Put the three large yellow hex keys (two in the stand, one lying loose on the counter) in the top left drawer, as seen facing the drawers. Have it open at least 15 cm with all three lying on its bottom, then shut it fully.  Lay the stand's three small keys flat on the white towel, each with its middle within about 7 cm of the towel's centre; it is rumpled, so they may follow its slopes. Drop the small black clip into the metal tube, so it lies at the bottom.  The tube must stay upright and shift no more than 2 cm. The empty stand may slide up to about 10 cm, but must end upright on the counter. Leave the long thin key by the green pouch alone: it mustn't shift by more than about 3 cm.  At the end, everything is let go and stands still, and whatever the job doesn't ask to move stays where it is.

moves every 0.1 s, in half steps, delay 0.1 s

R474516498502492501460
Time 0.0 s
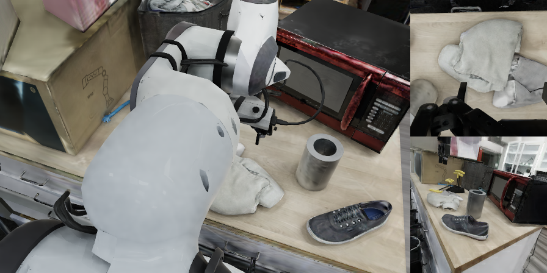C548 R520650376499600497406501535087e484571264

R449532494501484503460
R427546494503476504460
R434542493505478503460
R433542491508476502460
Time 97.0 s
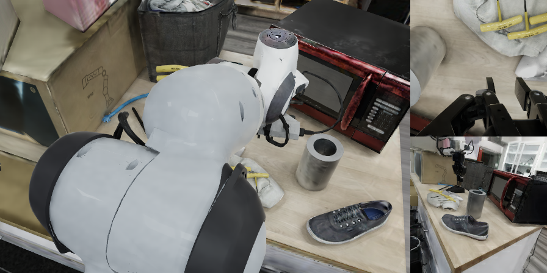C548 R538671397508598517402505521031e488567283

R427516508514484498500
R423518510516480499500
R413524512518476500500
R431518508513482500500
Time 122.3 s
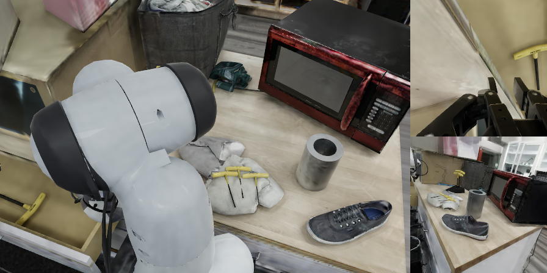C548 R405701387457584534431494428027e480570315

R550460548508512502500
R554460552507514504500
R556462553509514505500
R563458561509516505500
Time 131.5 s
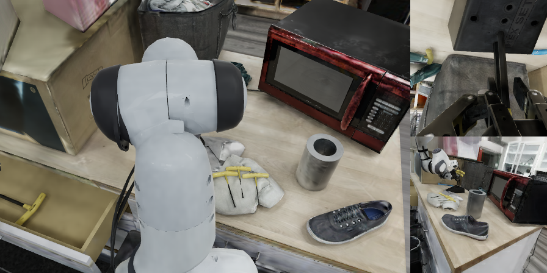C548 R475685460491564576401500489027e488578335

R500496496
R502496496
R502498496
R501500494
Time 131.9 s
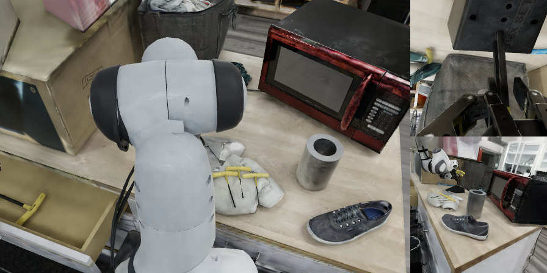C548 R475685460491564576401500489027e488578335

R501502494
R501502494
R501502494
R501502494
R500502496
hold
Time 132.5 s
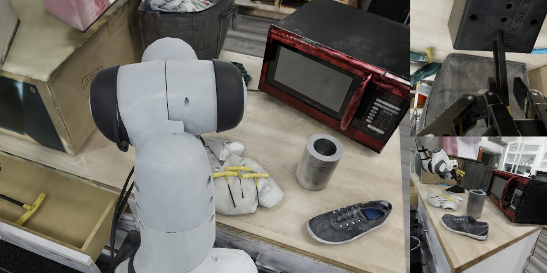C548 R475685459491564576401500489027e488578334

hold
hold
hold
R500500500500502500472
R500500500500502500472
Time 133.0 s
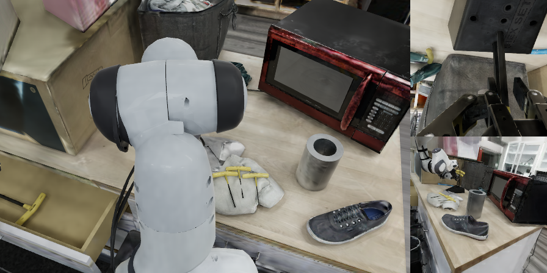C548 R475685459491564576401500489025e488578334

R500500500500502500475
R502500501500500500485
R502500501500500500491
R502500501500500500491
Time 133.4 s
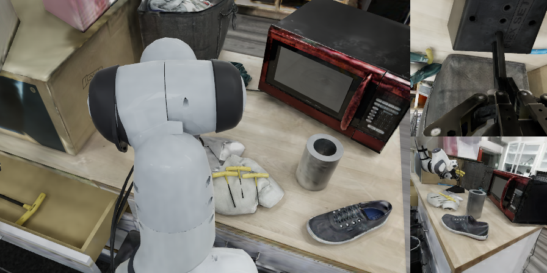C548 R475685459492564576401500489009e488578334

R502500501500500500491
hold
hold
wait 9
R499470497
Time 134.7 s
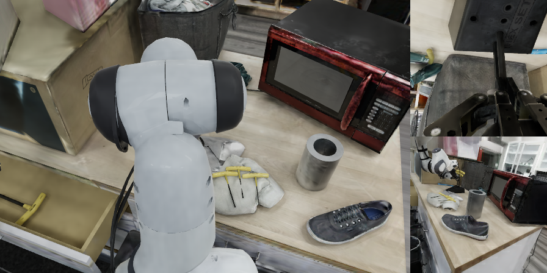C548 R475685459492564576401500489009e488577333

R500438496
R500404491
R501380485
R484380461498496499491
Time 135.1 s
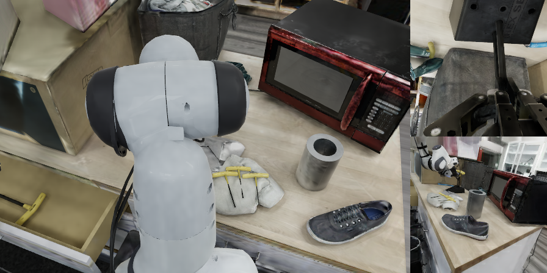C548 R475676459492565576401500490008e489574327

R468388435496492498491
R451424415495488497491
R441454405493486496491
R437478403493484496491
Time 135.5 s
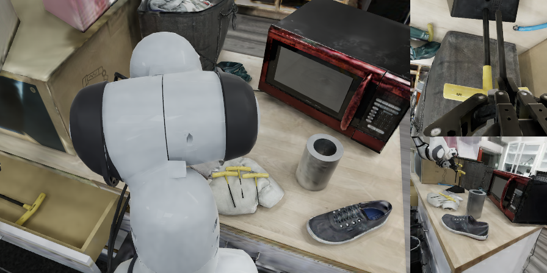C548 R470662451490567574401500486008e490569312

R449490425495486497491
R449490427495486497491
R449488429496488498491
R444484425496486498491
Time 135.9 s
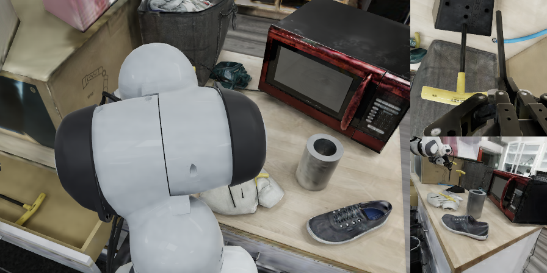C548 R461662438485570570403502478008e491567300

R451482437498488499491
R448484434496488500491
R446484430496488500491
R440486423496486500491
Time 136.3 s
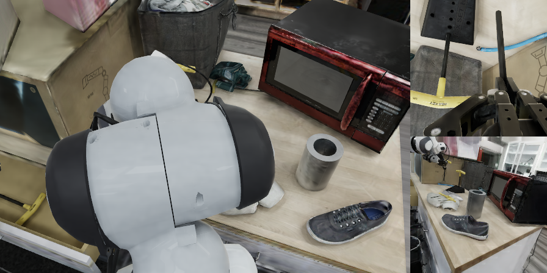C548 R455662430483573566404503472008e492566293

R449486436497490501491
R448490435496490500491
R444494434496488500491
R436498427493486501491
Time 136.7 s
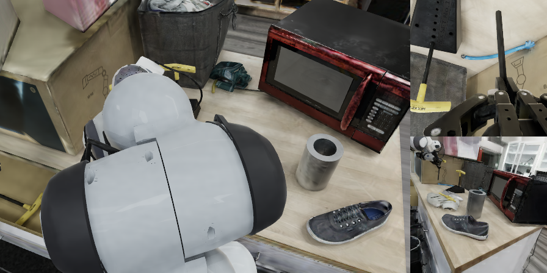C548 R448662420480576562406503466008e494566286

R445496441495488502491
R445500441495488502491
R444506438495488502491
R438512433495488502491
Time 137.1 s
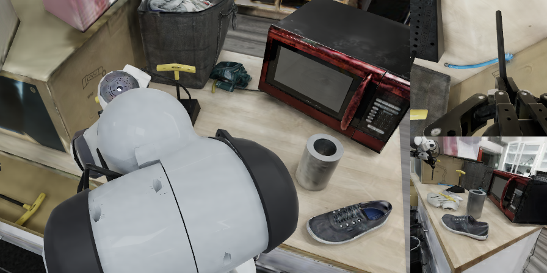C548 R440665410477579557409503459008e496567281

R445508445495490502491
R445514445495490502491
R442520446494490504491
R436526441492488503491
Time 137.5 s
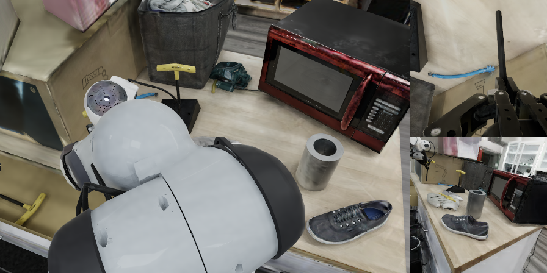C548 R433669401475581553411503454008e498567279

R444520451494490504491
R443524453492490503491
R441530452492490503491
R435538447490488502491
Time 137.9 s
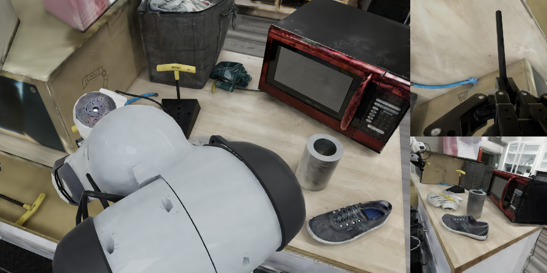C548 R426675391473584547415502447008e498567279

R440534459492492503491
R439538458489492504491
R436542459489490504491
R430548453487488503491
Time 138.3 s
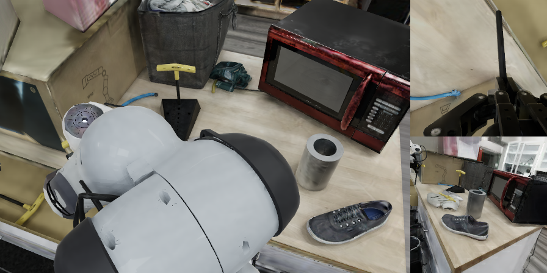C548 R421681384472587541418501443008e497567281

R438540464492490503491
R438542464492490503491
R436544463492490503491
R425548458491490504491
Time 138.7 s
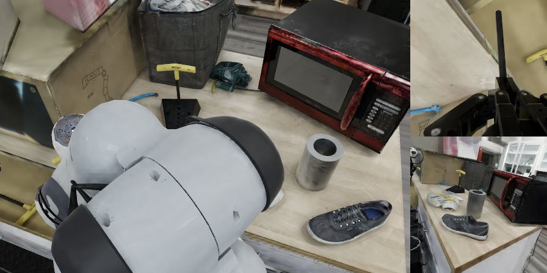C548 R415688376472590534422499438008e495566286

R431538467493492505491
R430544469493492505491
R429550471492492503491
R424558468492490503491
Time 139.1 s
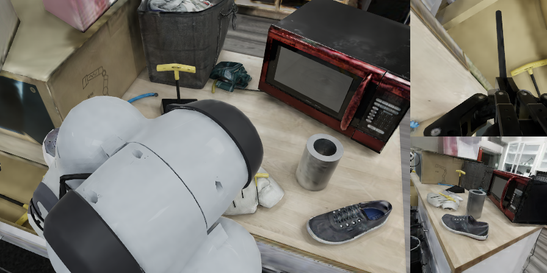C548 R408696367472592527426497433008e490566292

R429548480494492504491
R434558489496492503491
R438570498497492501491
R440582499497492501491
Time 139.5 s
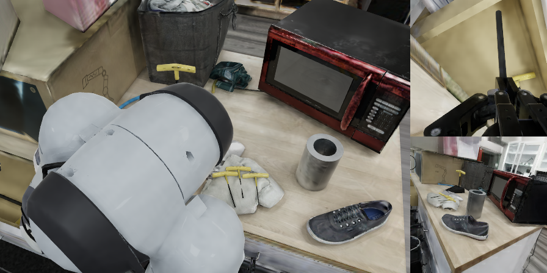C548 R404704362472593523428496431008e484567298

R445570503497494501491
R451578513501494498491
R457584523
R462594530508496497491
